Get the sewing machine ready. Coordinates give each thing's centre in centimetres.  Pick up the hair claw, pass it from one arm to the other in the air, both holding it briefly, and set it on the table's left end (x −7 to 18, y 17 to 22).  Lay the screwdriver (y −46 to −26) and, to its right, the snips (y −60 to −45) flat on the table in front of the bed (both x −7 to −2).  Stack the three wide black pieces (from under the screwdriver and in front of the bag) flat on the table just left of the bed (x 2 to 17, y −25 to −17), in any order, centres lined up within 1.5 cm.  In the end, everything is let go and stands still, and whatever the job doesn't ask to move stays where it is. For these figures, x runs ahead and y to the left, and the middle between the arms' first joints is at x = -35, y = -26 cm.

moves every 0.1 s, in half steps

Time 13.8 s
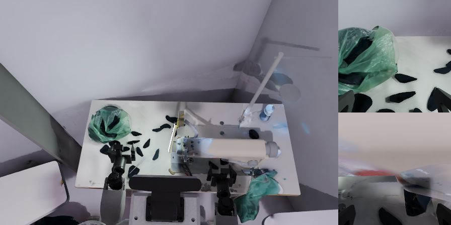C564 R566818335503537593600500497089e554792176 L445816361504535594600498496089e443807202

R487506488497490499460 L497502493498510501460
R475506480497480497460 L492508481497520503461
R460514466494468496472 L482508473498530505475
R456516460493464494493 L473512466497534508495
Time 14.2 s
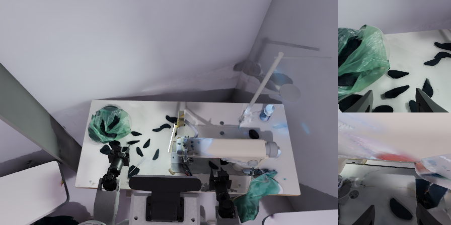C564 R560821330490540591599499511046e561789173 L445816358521537591598499478048e433805200

R452516457493462494500 L476516462495538509500
R450516457493460494500 L481516463494538507500
R445518466495460493500 L479514465496538506500
R444518473495460493500 L478518466496538506500
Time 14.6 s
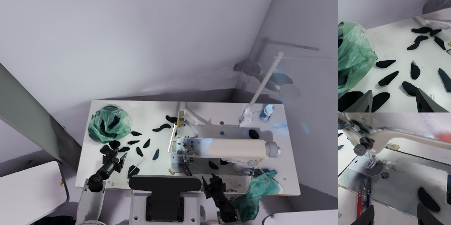C564 R548825322467544583592499538047e576785170 L443818351544540580587501451049e411799199

R436518481495460493500 L478522466495536509500
R438520491494462491500 L478522466495536509500
R435518500495462493500 L479522465496538506500
R437518504496462495500 L476524469496536506500
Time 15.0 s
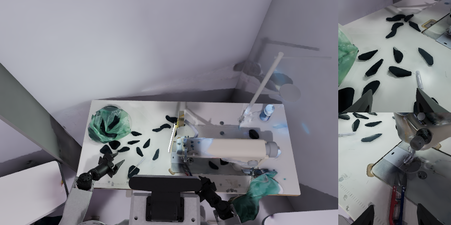C564 R533830319446549569579499562047e588786177 L441821344563544564570503429049e394791201

R464510508498476494500 L480518482498520505500
R464510508498478494500 L484518481497520503500
R448516504498470494500 L487522473497530503500
R454510504498476496500 L487522477497522503500
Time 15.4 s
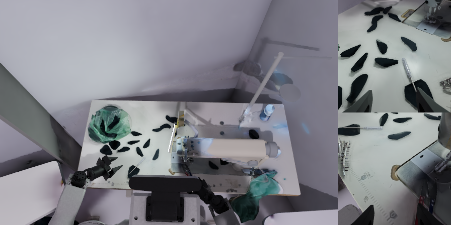C564 R522833317435552556565501576047e594791186 L439825339573548549555503416049e384786205

R466508512500480496500 L480522487498518505500
R455516507498478494500 L486520482499524503500
R442518500495474498500 L489524479497524503500
R446514505497482497500 L481522486498520505500
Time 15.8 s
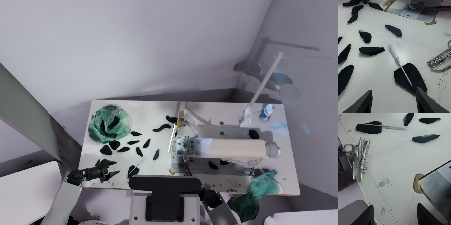C564 R511837316428554543553502585047e597795195 L437830334579551536541501409049e377782209

R445516503498486496500 L485518484499522503500
R437520500497486499500 L488520481499526503500
R460510501498492501500 L487516490499514503500
R461510505498496501500 L488514492499514503500
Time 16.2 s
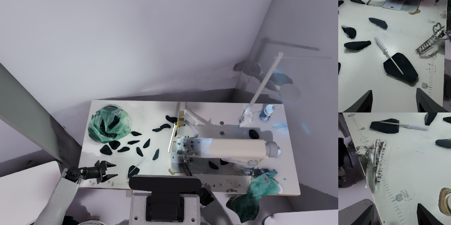C564 R501841315425555536546504589047e594800201 L435833330582553523526500404049e372779214

R454512499 L490516487499518503500
R446514494497498499500 L490518487499518503500
R455508496496498502500 L488514492501514502500
R478504505 L490508497501508502500
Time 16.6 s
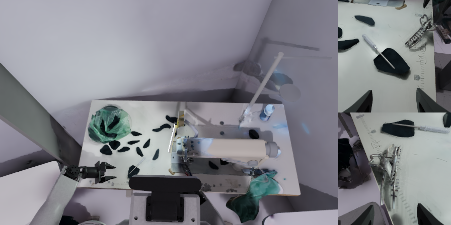C564 R491844312423556532543508590047e589802202 L434835328584553512515500401049e370778218

R486504508 L494508496501506502500
R482504503 L495510493500508500500
R481504501 L495510493500508500500
R480500499498500501500 L493508499
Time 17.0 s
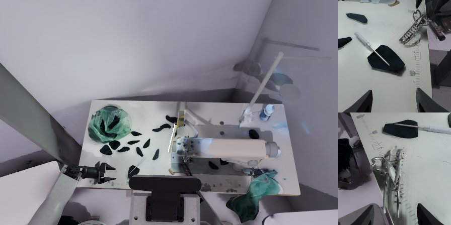C564 R488845311424556532543508590047e587803202 L433837326584554508510499400049e369777220

R487500505 L496506500501504502500
R489502505 L497508497501506502500
R489502505 L497506497
R488502503 L495504498502504499500
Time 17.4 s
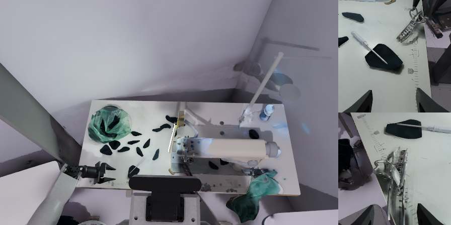C564 R486847311424556532544508590047e585804202 L433837325584555504506499400049e368777221

R491498504 L495506498
R499496507 L496506502
R501496508
R503496507
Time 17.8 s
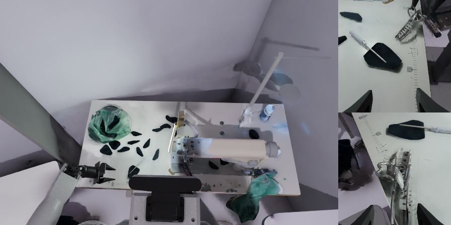C564 R485847311424556532544508590047e584804202 L433838325584555503505499400049e368777221

R503496507
R500496506
hold
hold
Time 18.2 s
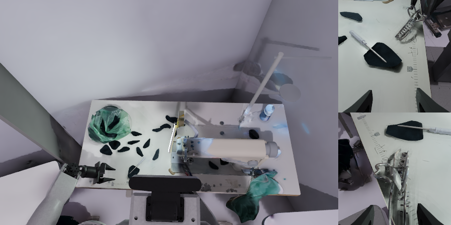C564 R485846311424556532544508590047e584804203 L432838325584555503504499400049e368777221

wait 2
R496504502
R491506504498498501500
R490504506
R488504507
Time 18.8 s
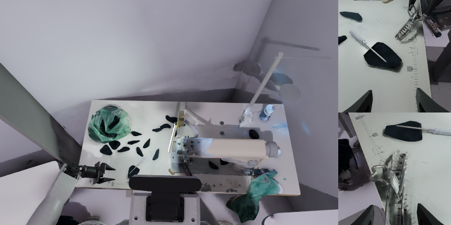C564 R484847313424556532544508590047e583805204 L432838325584555503504500400049e368777221

R487504505
R489504505
R490506506
R488506507
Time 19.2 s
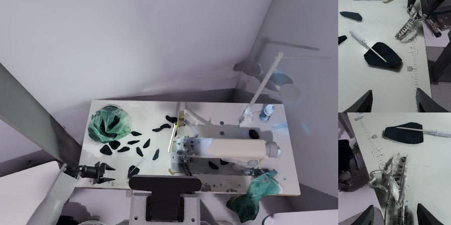C564 R482848314424556532543508590047e582806205 L432838325584555503504500400049e368777221

R487506505
R489504505501498502500
R490508506
R493506505
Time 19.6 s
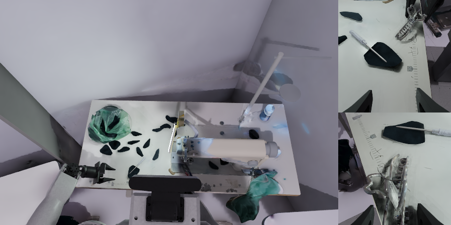C564 R480850315424557531543509590047e580807207 L432838325584555503504500400049e368777221

R493506503
R496508500
R498510501
R500500500
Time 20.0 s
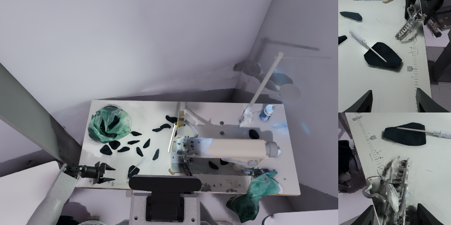C564 R479850315423556531542508590047e580807207 L432838325584555503504500400049e368777221

R500500500
hold
hold
R500496500
R500490500
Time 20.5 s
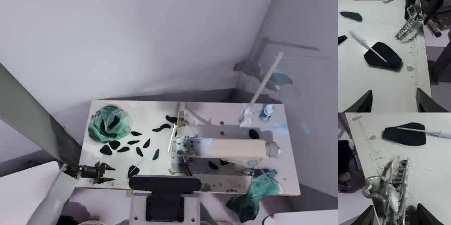C564 R479850315423556531543508590047e580807207 L432838325584555503504500400049e368777221

R500492500
R500496500
hold
hold
hold
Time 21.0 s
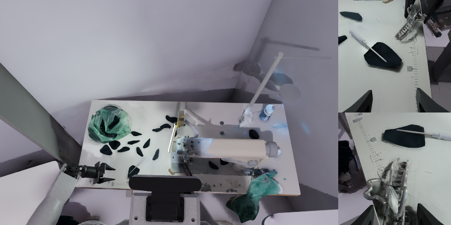C564 R479849315423556531543508590047e580807207 L432838325584555503504500400049e368777221

R500500500500500500460
R500500500500500500460
R500500500500500500468
R500500500500500500479
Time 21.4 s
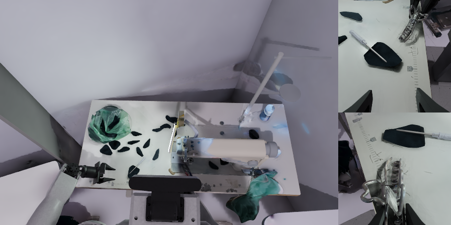C564 R479849315423556531543508590022e580807207 L432838325584555503504500400049e368777221

R500500500500500500479
R500500500500500500479
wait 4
R500488500500496500490
R500476500500492500490
R491460510503488501490 L513496506498508501500
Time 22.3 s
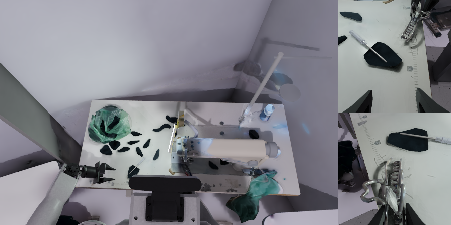C564 R478847315422556528539509591022e580808209 L433838325584555503504499400049e368777222

R487454522503488501490 L527494513498516501500
R477456535502492499490 L538486524500524500500
R483472528 L524484527504518500500
R478474531503496501490 L524484531504518500500
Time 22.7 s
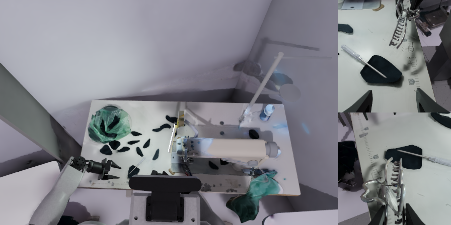C564 R476840320421556525535508593022e580810217 L439836328584554491490499400049e369781231

R483484516 L520488522503514501500
R476480525 L535492518500520500500
R473476535500496500490 L545484527500524500500
R471476535 L551488520502518499500
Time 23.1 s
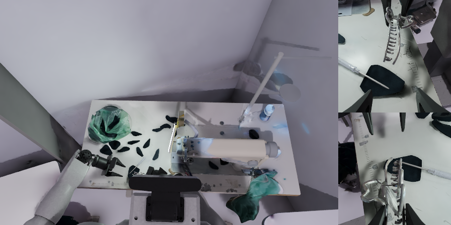C564 R471837324420557522532509594022e577812222 L445836330581555479477498403049e370783239

R477476533 L548486517504508498500
R486486519 L526490507e500500515
R493496503 L525498492e496496506
L523498493
